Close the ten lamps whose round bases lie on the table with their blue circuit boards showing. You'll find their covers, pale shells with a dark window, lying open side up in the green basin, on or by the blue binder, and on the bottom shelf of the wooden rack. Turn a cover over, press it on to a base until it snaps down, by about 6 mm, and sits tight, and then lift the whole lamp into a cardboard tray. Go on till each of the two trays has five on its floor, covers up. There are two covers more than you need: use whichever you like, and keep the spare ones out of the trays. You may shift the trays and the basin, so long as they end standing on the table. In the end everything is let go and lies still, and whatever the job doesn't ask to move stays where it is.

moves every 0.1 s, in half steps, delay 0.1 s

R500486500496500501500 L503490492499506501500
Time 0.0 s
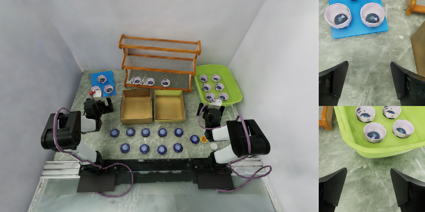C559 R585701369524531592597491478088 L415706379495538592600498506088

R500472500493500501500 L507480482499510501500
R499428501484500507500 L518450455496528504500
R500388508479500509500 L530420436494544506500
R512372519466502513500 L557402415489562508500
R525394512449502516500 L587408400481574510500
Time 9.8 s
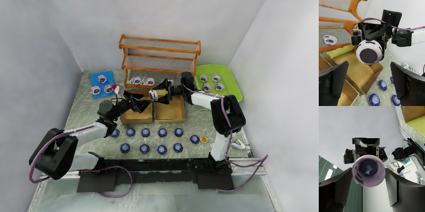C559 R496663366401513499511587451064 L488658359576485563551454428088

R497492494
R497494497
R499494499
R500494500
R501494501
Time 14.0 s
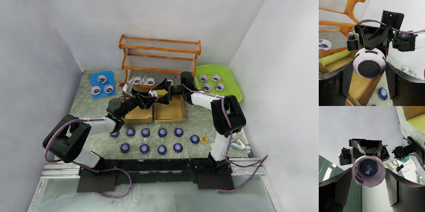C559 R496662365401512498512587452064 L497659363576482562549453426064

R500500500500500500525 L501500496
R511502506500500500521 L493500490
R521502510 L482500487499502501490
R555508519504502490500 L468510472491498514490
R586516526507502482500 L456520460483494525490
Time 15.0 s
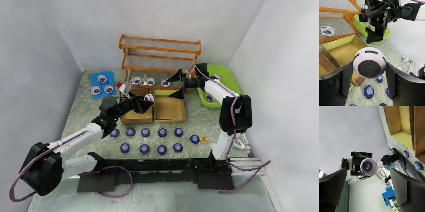C559 R522662378407535514528590466087 L493658352576512564561454435064

R694580508516510418500 L447678413410470626490
R676594519511508420500 L433674404411470630490
R659600533509506422500 L421670401413472631490
R655608551510508424500 L410666409426472616490
R656612564511512425500 L404650420440474599490
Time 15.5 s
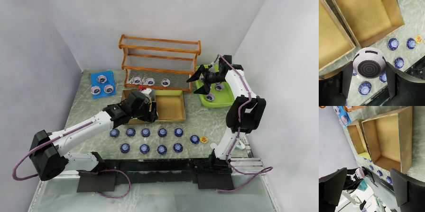C559 R558670389438570535567571478087 L493685337537582544590480461064

R664608573513514427500 L411628439462480570490
R667600584517516425500 L431600460479486548490
R668594594523516425500 L452566479492492527490
R668592597524516424500 L461554485497494520490
R671590600527518424500 L469540491498496516490
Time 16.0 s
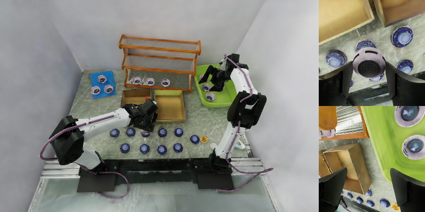C559 R583682401472583549587543477087 L486700332517592534595495468064

R675586601527518424500 L475528494500496514490
R664580595527518430500 L473522492501498513490
R651578585524516435500 L472520491500498514490
R620568565517514448500 L471518490498498513490
R594562546511510459500 L471516490498498513490
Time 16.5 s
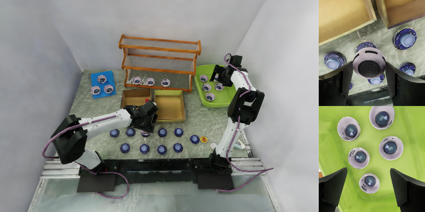C559 R609690419508576565596512474087 L486701332517592535595495469064

R565556524503508475500 L469516488498500513490
R544550511500506483500 L472514488498500513490
R531548501496506490500 L479508493498500510490
R523552495493504493500 L486502494498500507490
R519556490492504497500 L490500496
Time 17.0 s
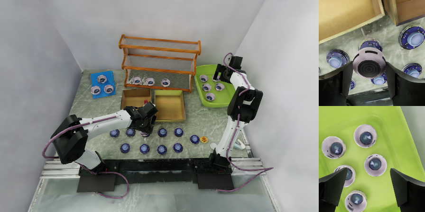C559 R615690423518570569596502473087 L483704331512593535595499470064

R516558488490504498500 L493500496
R514560486489504500500
R512556486489504500500
R509540489492502500500
R503514494
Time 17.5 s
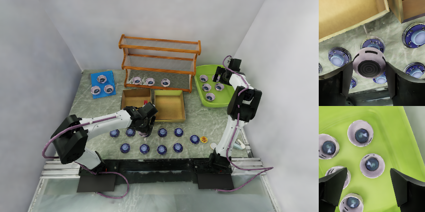C559 R617699421519574565596500471087 L482704331510594534595501470064

R501492501
R500486506 L504498501
R500488503 L504498501
R499488501
R499490501 L504498501
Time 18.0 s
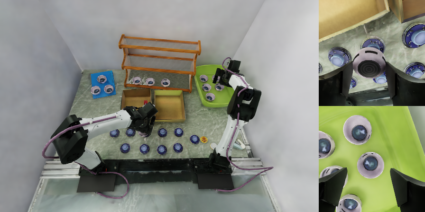C559 R617698421520573565596500471087 L482704331510593534595500470064

R499490501
R499490501
R499490501
R499490501
R499490501
R499490501
R499490501
R499492501
R499492501
R499492501
R499492501
R499492501
R500492500
R499492501
R499492501
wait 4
R501506501 L503504503
R503512503 L506506503
R506524503 L513516510501500499490
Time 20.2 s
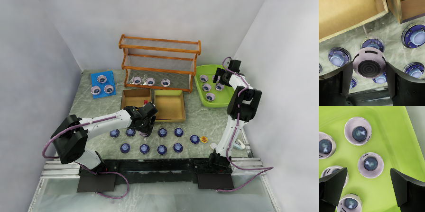C559 R617697422520573566596500471087 L483704331510593534595500470064

R508538506 L518524513503502497490
R510550507 L521532516
R511562509 L520534515501500499490
R508572506 L510534507499500501490
R507582502493500501500 L501534501496500504490
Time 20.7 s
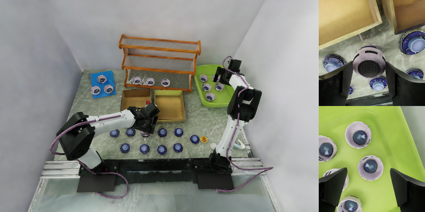C559 R618696424521569569596500471087 L486709333510593534595501469064

R506588497491500503500 L499532499496500504490
R504588493489500503500 L494532497496500507490
R504580490489500503500 L492534494494500508490
R504574490489500503500 L490536493494500508490
R504572490489500503500 L485536487493500510490
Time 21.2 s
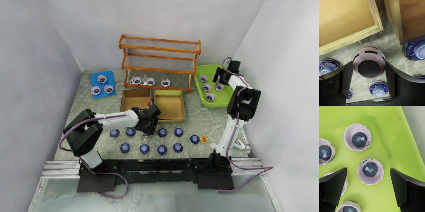C559 R618698425521569569596500471087 L485714333507595532595503469064

R504570490490500501500 L479538481490500513490
R504570490490500501500 L475540477488500514490
R503566489491500503500 L469546471487500515490
R502546490491500503500 L468546472488500514490
R501516496 L468546472488500514490
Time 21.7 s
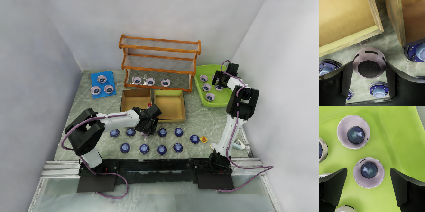C559 R619709423520574565596500471087 L485714333507595531595504469064

R500492503 L468546470488500514490
R498484507 L468546472488500514490
R497484506 L467546471488500514490
R499484504 L468546472488500514490
R499484504 L467546471488500514490
R499486504 L468546472488500514490
R499486504 L469546471488500514490
R499486504 L468546472488500514490
R499486504 L468546472488500514490
R499486504 L468546470487500512490
R499486504 L469546471487500512490
R500486503 L469546471487500512490
R501486504 L468546472488500514490
R501488504 L468546470488500514490
R500488503 L468546472488500514490
R500490503 L468546472487500512490
R501492501 L468546472487498512490
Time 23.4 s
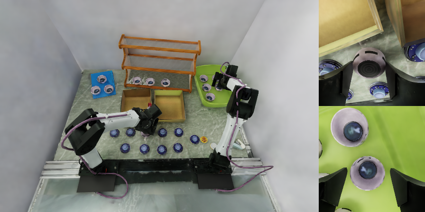C559 R619708423520573565596500471087 L485714333507595531595504469064

R500496500 L468546470487500512490
L468546470487500512490
L469546471487498512490
L468546472487498512490
R501504499 L467546471487498512490
L469546471487498512490
L469546471487500512490
L469546471487498512490
R499504499500500500463 L472538474488498511490
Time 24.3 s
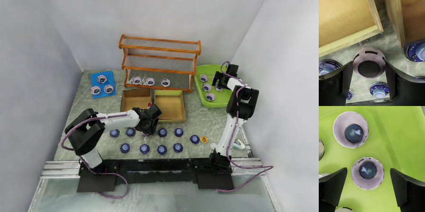C559 R619707423520573566596500471087 L485714333507595531595504469064

R499502499500500500463 L478530480490498510490
R499504499500500500473 L485502484497500503490
R500504497500500500487 L493472490501502496490
R501502499500502500487 L494430500509516492490
R501502499500500500487 L496388510514532489490
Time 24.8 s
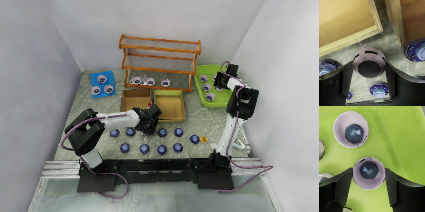C559 R619707423520573566596500471064 L485710333509594532594503465064

L492356530519560493490
L489344546520582500490
L476374565518600513490
L465410573517610523490
L462464584515616527490
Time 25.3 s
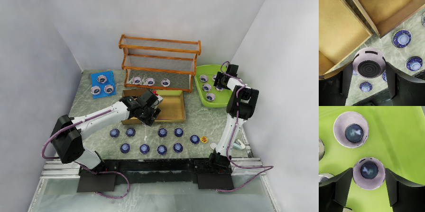C559 R619707423520573566596500471064 L486683346528588538568510427064

L467504596514620529490
L476536590511610526490
L484540582510598519490
L496526554507576510490
L502510537507556504490
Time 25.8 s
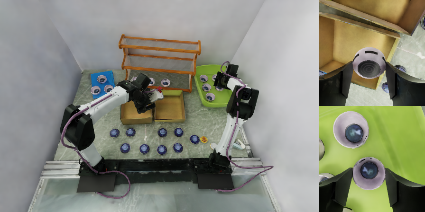C559 R619707423520573566596500471064 L481688364533591526519521404064

L504500516503536500490
L501500504501524499490
L499502499497512497490
L496504496496506499490
L496504496494504497490
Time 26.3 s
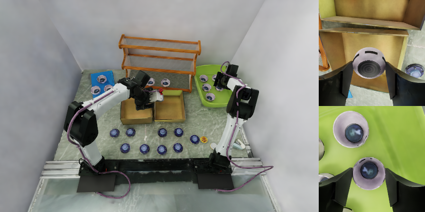C559 R619708423520573566596500471064 L482688366536590525506524403064

L496504496494502497490
L496504496
L499504496
L500502494
L500502497
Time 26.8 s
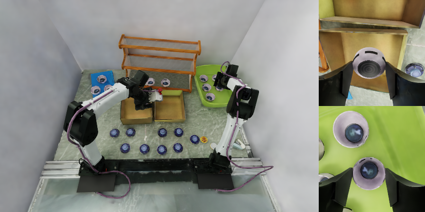C559 R619708423520572566596500471064 L481688366537590522506522403064

hold
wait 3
R499492499 L499508501499498501490
R499482499 L500516503497496503490
R497454497 L501542501491496505490
R494428494499500501490 L503564503487494510490
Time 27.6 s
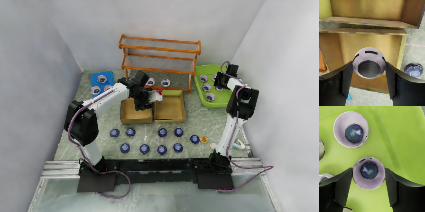C559 R619707423520572566596500471064 L481690365536591520505520402064

R473398484496500507490 L507584504483494508490
R457372478497500511490 L511594503481494507490
R423366457494498520490 L518580505486494503490
R388376441491498528490 L523566503487496498490
R357404424485496536490 L523544503492496494490
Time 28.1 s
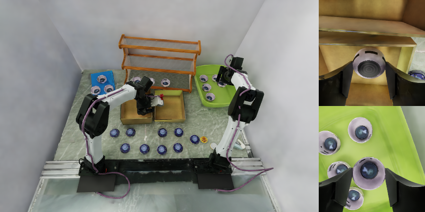C559 R612686418516574566596504472064 L481707365529595508506507400064

R342430413482496539490 L523530503494496494490
R338454403478498541490 L521514505499496493490
R338474395474500542490 L518508505500498494490
R341484392471500542490 L515504505500498494490
R344484395471500542490 L514502503
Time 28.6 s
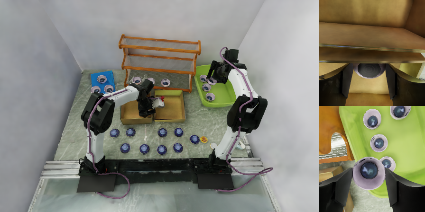C559 R580670402494578562594524478064 L483712365531595505506503400064

R359484402474502539490 L513500502
R372484413475504535490 L511498503
R405494430477504528490 L511498503
R430502448480506522490 L510498504
R460514464481506515490 L508498503
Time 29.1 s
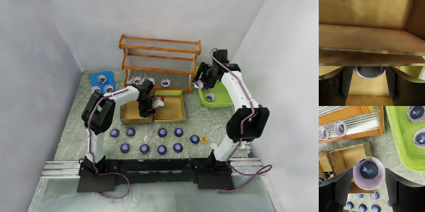C559 R560663390480579558590539478064 L484712365532595505507503400064

R476520473481506510490 L504498501
R485520481484504507490
R488518484486504505490
R490518487487502504490
R490518487489502503490
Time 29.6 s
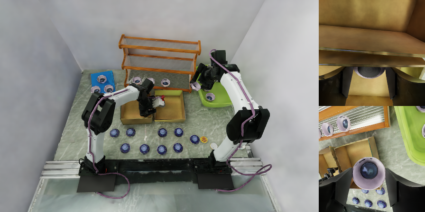C559 R559664389479580556588540476064 L484712365532594506508503400064

R489518488489502503490
R490516490489502503490
R493516490490502501490
R496514493492500500490
R499512499
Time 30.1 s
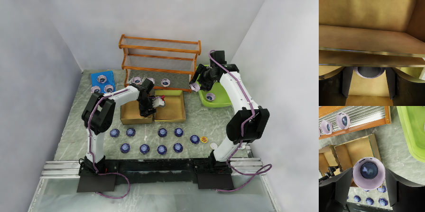C559 R558665387478582553588540474064 L484712365532594506508503400064

R500510503
R500508506
R500506506
R500502506
R500496506
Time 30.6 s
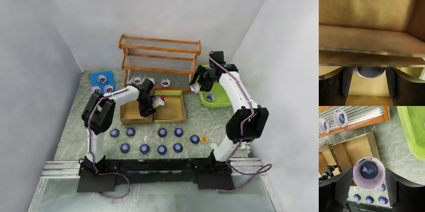C559 R558666386479583551588539473064 L484712365532594506508503400064

R500494506
R500494506
R500494506
R500492503
R500494503
hold
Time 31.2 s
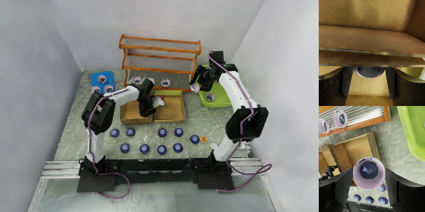C559 R558666387479583552588540473064 L484712365532594506508503400064

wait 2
L499504499
L499506499
L499510499
L499514499
R487498496498500507490 L499514499499500501514
R475498491497500514490 L499516499497500503510
R445494481491496528490 L499506499499500501509
R421494470485494542490 L499496499
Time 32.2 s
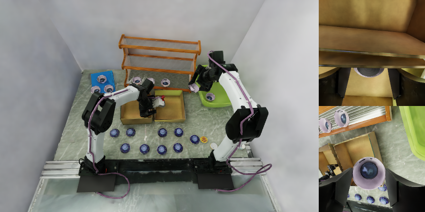C559 R554665386473582550586544473064 L484713365532595505508503400074

R398492460479492556490 L500462500507500496500
R382494452475490566490 L500432500513500493500
R374498447472490572490 L500394497519494479500
R371500444470490573490 L499362496522490468500
R371490444472490574490 L499356487519480445500
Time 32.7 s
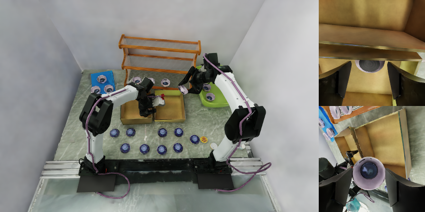C559 R534667379443574537567567469064 L485701365540591513510510401074

R372476448476490576490 L502366484513470427500
R372466451477490577490 L500388480505460410513
R375458451479490579490 L509396483499456398513
R376452452481492579490 L521392488501456388510
R381448454483492577490 L528380492504456383500
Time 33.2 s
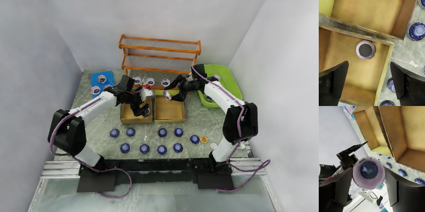C559 R510669371417551523538582457064 L482685358573562530540497408087

R402444461486492569490 L528368495507456380500
R419440470490492562490 L526356498510456377500
R451448483496494545490 L523350503511456381500
R473466490498496532490 L518348505514456384500
R492488491498498518490 L521362510513460398500
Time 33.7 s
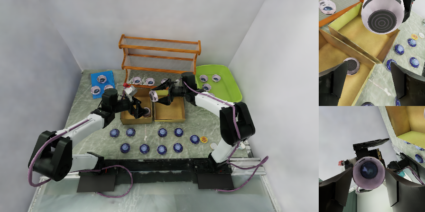C559 R496661367405527519515588454064 L485674356585520549553468421087

R500502492496498510490 L525372517516464413500
R503512489494496506490 L529390525517474437500
R503514489494496503490 L522420532515480458500
R503518489496496501490 L506446530510482473500
R503518489 L501458524510486482500
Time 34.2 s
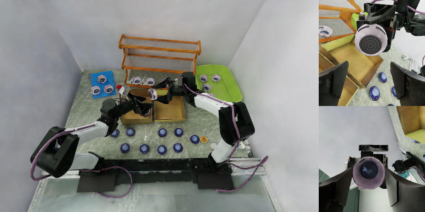C559 R496660367404522519512588454064 L491663357580493559550453427087

R502514493 L498458518512488486500
R503506497 L497460517512490489500
L497464514511490492500
L497466514511492492500
L498466513511492492500
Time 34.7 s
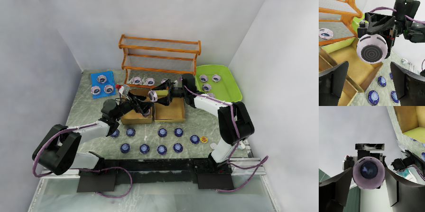C559 R496662366404523517512587453064 L492662358579491561550452428087

L497468511510492493500
L498478507507494493500
L499488504
L499496501
hold
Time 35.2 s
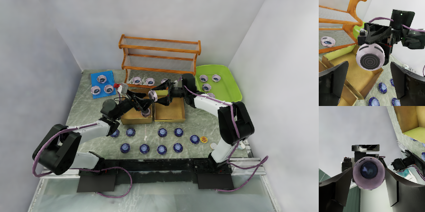C559 R496662366404523517512587453064 L491657360576484563551454427087

L500508500
L501508499
L501508499
L500506497
L500504497
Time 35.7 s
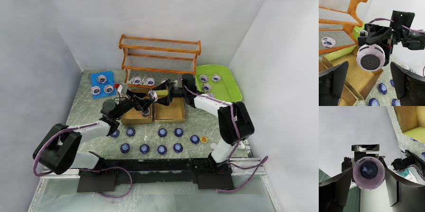C559 R496662365404523517512587453064 L491658360576485563551453428087

L500504497
L500504497
L500504497
L500504497
L500504497
L500504497
L500504497
L500504500
L500504500
L500504500
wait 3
L504502501
L510502502501502499500
L518504505501504496500
L527504510503504494500
L527496513506502494500
L524480513510500493500
L515464513511498492500
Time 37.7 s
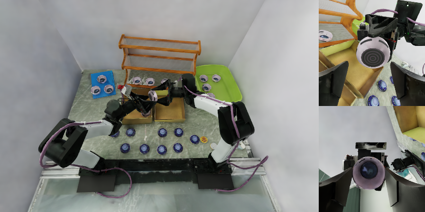C559 R496662365404523517512587453064 L496663360578488561549451428087

L508460514513498490500
L503466514510496493500
L501472513510496493500
L503472511509496495500
L503474511509498495500
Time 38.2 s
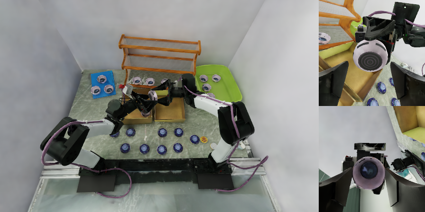C559 R496662365404523517512587453064 L496662361578486561549452427087

L501476510507498496500
L501484507506498497500
L500494503
hold
hold
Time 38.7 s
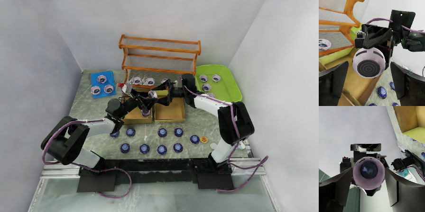C559 R496662365404523517512587453064 L496658362576482562549453426087

hold
hold
L500502500500500500463
L500502500500500500463
L499502501500500500473
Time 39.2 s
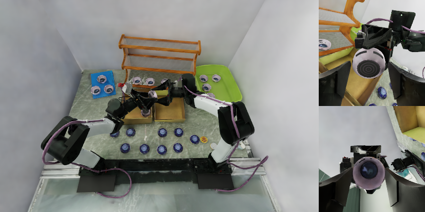C559 R496662365404523517512587453064 L496658362576482562549453426064

L500502500500502500486
L500502500500502500486
L500502500500502500486
R500498500500500500525
R500498500499500501525
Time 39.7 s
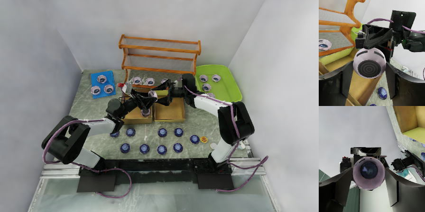C559 R496662366404523517512587453066 L496658363576482562549453426064

R511500506500500500521 L490500493
R521500510 L482498487499500501490
R552504525506498492500 L461508471490496513490
R584508538512498483500 L441518456480492522490
R621508553525494468500 L425548439461486543490
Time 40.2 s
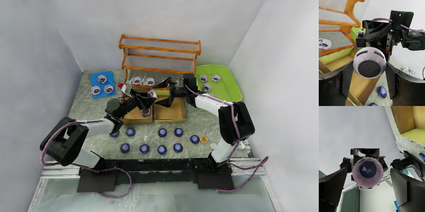C559 R504663371406527521516588455087 L492655359576485564551453428064

R642510555532490455500 L422580433444480563490
R653522550535484444500 L419630431423474582490
R660544540531480437500 L414660430408468594490
R663562532527480433500 L402676425399464605490
R668566527527482430500 L392678404395464612490
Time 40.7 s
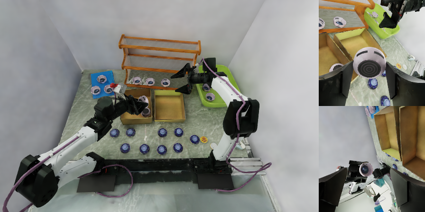C559 R535660387419549531545587480087 L482665350565531569574455451064

R669560529528482428500 L378670393397462615490
R670550533531482428500 L369664387399462617490
R669544540534484429500 L373664394413468606490
R667546544534484429500 L380656404428472589490
R656562553535486430500 L402630427452478563490
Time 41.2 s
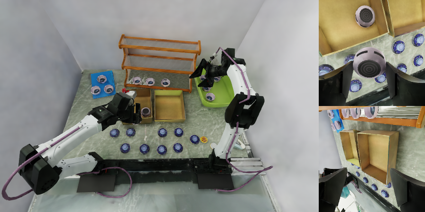C559 R563665396440569541575566499087 L469688337525584548596484478064

R643576565535486430500 L430606451472484540490
R619606577538486430500 L450584465485490525490
R604626594542486429500 L465564475491494517490
R587640597542488434500 L478538488497496511490
R580636601542490437500 L485524493498496507490
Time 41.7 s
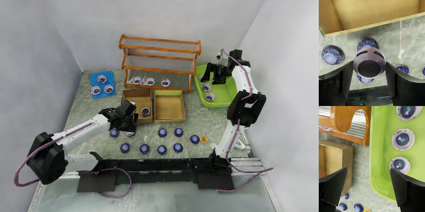C559 R585684408469578554595527516087 L462701332510592539599495485064

R565604593539494448500 L482520490498496507490
R554574582535496458500 L480520485497498508490
R534538564527496471500 L479520484496498510490
R520520547522496479500 L479518484496498510490
R506516530513496488500 L479518484496498510490
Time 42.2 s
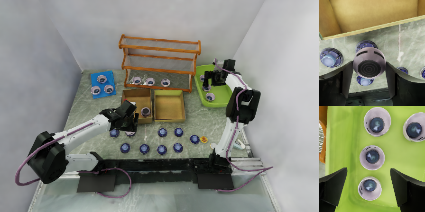C559 R594694418483574565598505520087 L462702332511591540599495485064

R500520517507496493500 L480516485496498510490
R494522508 L486510488496498507490
R494524506 L490504493
R493524504 L493504493
R491526503 L494502494
